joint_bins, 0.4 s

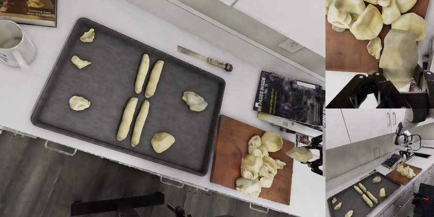R joints -23 29 -31 -109 16 137 42, 392 -516 158, -1 -9 -100, 97 -26 1, 48. Camera 449 200 724, 19 -32 -93, -7 -95 32

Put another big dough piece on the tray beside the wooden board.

127 128 128 128 128 128 128 21
